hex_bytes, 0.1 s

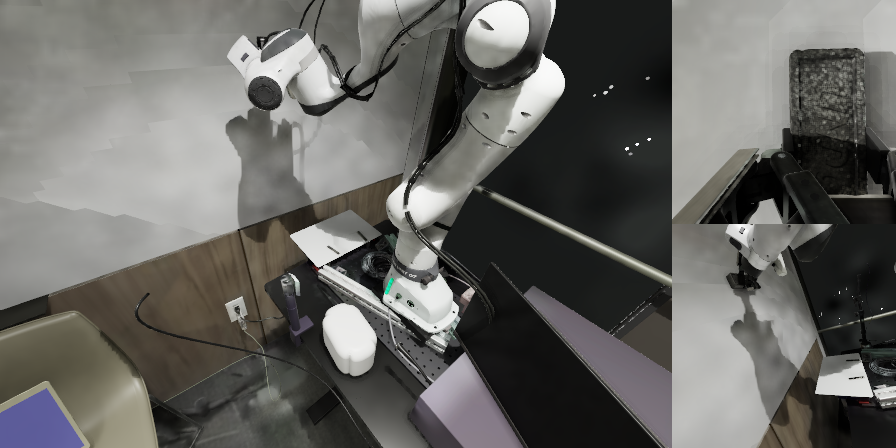R -210 118 944, -19 -5 98, -5 100 4, 50. Camera 732, 0 61 79, 100 0 0

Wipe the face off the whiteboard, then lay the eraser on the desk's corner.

8097C77B8800800800E32
